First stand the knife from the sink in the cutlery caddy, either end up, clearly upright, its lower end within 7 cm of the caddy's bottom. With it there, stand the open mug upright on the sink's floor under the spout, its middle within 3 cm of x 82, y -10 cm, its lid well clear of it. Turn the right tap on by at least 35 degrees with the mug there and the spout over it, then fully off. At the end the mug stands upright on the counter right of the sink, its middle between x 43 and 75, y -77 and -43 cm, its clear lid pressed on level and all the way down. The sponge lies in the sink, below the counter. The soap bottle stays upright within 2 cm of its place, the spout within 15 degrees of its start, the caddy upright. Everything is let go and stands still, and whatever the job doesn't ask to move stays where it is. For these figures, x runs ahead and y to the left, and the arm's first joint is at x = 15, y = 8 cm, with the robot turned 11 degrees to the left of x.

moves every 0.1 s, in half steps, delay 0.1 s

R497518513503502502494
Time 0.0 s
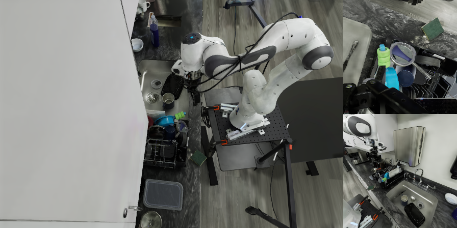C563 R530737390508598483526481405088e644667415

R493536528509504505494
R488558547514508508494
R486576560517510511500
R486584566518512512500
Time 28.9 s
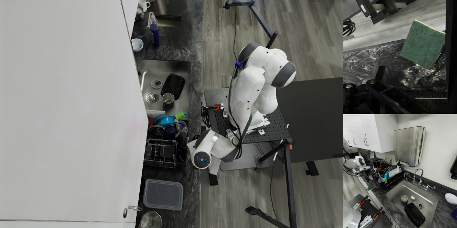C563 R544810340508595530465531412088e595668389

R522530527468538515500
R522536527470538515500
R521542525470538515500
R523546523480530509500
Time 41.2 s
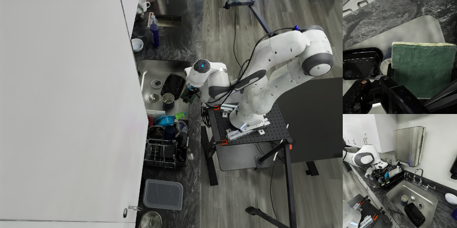C563 R528780420489598515452508413067e644667407

R462550554506492505490
R462556551506492505490
R458560553505492507490
R453568560507492508490
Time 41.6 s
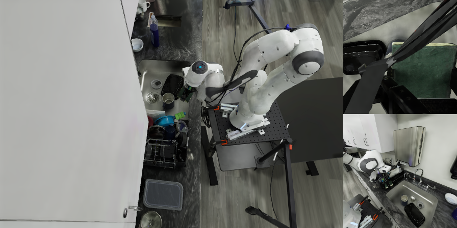C563 R523788428485597518453509412067e632664407

R461556549503494505490
R462564544502496504490
R459568542
R453576547503498505490
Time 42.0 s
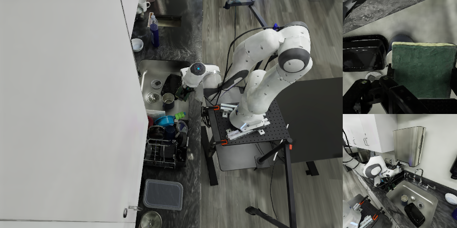C563 R521797434483597519454509412067e621663408

R456562539
R457570532499500502490
R454578525496502499490
R452588525
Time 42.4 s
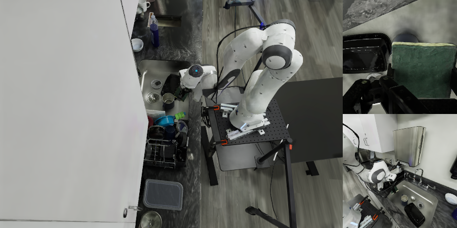C563 R518806439483596520453510412067e608663412

R457572519496502499490
R460582515492504497490
R464588510491506495490
R467596507489506494490
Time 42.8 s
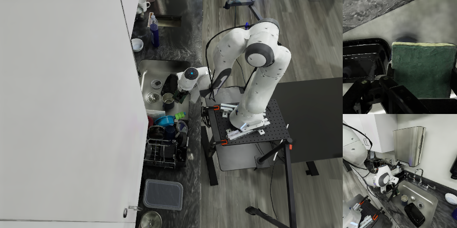C563 R516817441486597518451509413067e594666417

R469578506491504495490
R471584498489506494490
R475588490485508493490
R478596483482510491490
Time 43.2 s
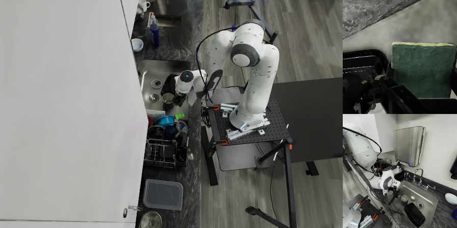C563 R516828441491599514448508415067e582672421

R477578484485508493490
R477582481483506492490
R476586479483508492490
R478596473480508489490
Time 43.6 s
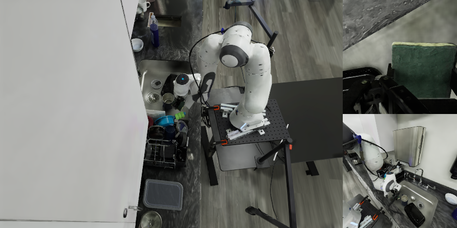C563 R516840438497600508443505418067e572678426

R479580478483506492490
R481586479483504492490
R482586484486504492490
R482584484488504493490
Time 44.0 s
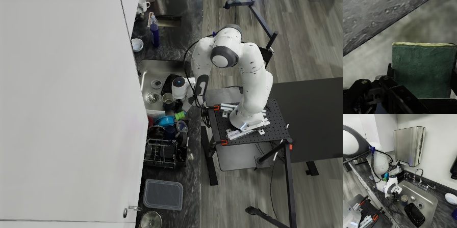C563 R516851435503600502440503420067e564686431

R481570485488502496490
R479564488491502498490
R479554491493500499490
R478548493493500502490
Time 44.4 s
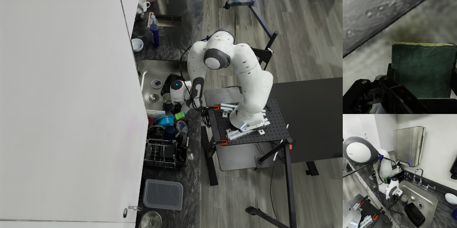C563 R517860434507600498438503422067e558694434

R479544494495498503490
R478538495495498503490
R480534497
R480532499
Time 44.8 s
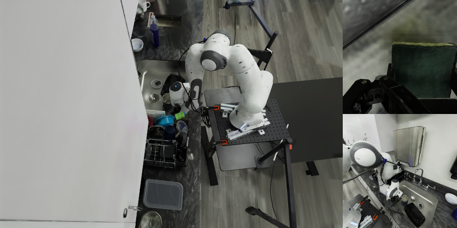C563 R516865433508600497437502422067e555698435

R480532499
R483526499
R481522498
R481516498
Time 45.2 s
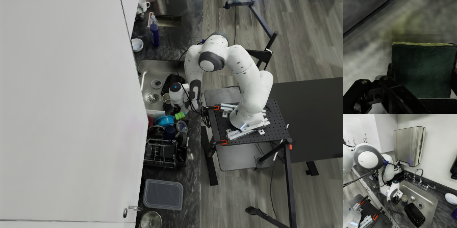C563 R516868434508600496437502422067e554701436

R481514498
R483512499
R484512498
R484512498
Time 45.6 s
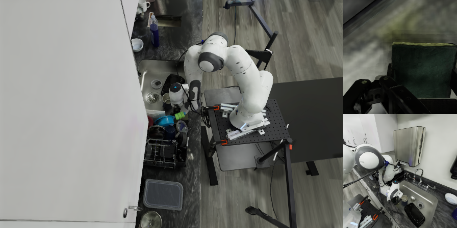C563 R516869434508600496437502422067e553702436

R484512498499498504522
R484512498499498504522
R484512498499498504522
R487510497498498503515
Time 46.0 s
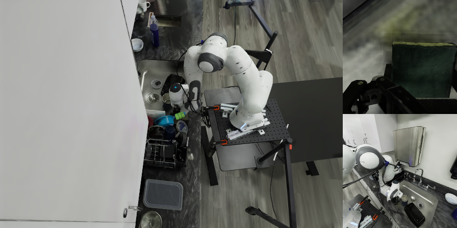C563 R515869434507600497437502422077e553702436

R491508498499498502507
R494504501
hold
hold
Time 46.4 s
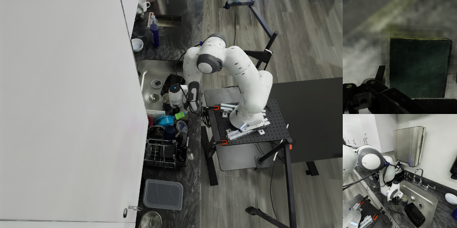C563 R514871433506600496438501421088e552703435

hold
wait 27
R500478500
R500456500
R503414505
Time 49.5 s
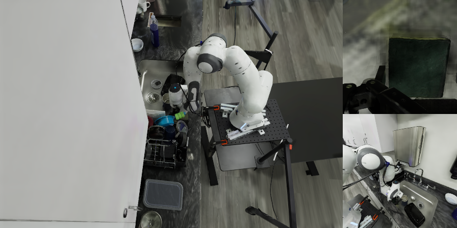C563 R514870433505600496438500422088e553702436

R506380512500498500500
R513354523500494500500
R518342532500492500500
R523340536501490498500
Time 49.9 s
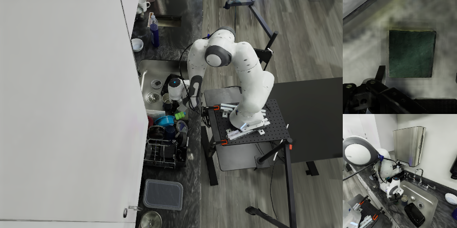C563 R512855434505600495438499421088e562691436

R524342537501490498500
R521346537502486504500
R517348539503484510500
R510370546505480519485
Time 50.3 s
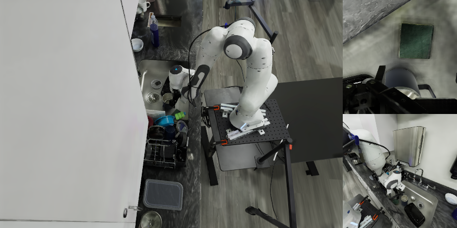C563 R514832440504600494442497419088e580676433

R506390551508476529485
R499428550510474536474
R490458548512474543484
R480488548514472547476
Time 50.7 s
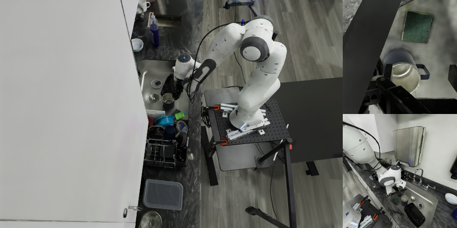C563 R515817446491599495452491413070e593668424

R474508549514472547481
R461530556515472542477
R446548562515472540486
R439548551511478532488
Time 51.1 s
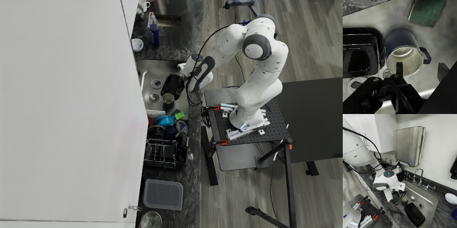C563 R515818453472596499467490406044e594669428

R430560546507482523495
R418566545509484517500
R415568550510484513500
R424556541510488510500
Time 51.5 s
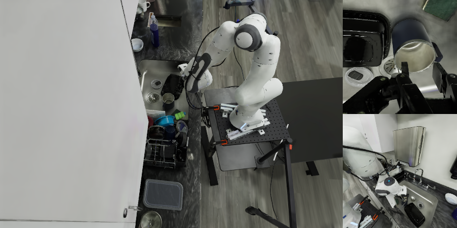C563 R510827460464593501477492403036e589677444

R432552538509490507500
R439548538511492506500
R445544538511492506500
R449540536509494505500
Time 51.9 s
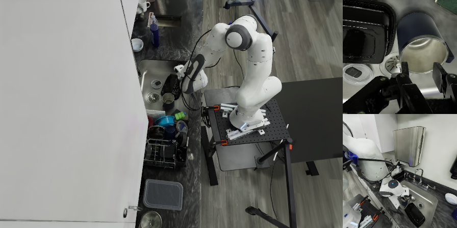C563 R506833462463593502481494402036e583683449

R454536532509494505500
R458534530509496505500
R459530529509496505500
R462530526509496505500
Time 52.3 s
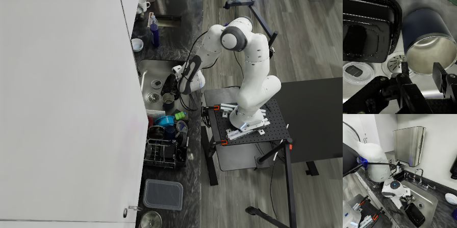C563 R503836465463593503483496402036e579686451

R463528527508496503500
R464528525508496503500
R467524525508496503500
R471520520506496505500
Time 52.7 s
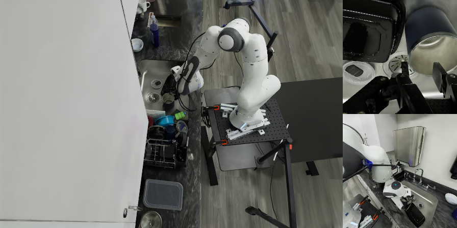C563 R502839466463593504484498401036e577688451

R474516520506498505500
R475514519506498505500
R476514517505498504500
R476512517505498504500
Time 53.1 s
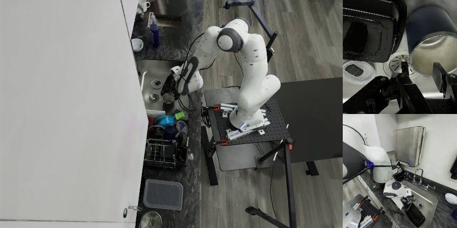C563 R501839466463593504485498401036e576689452

R479512514
R485510509
R492506504
R497502500
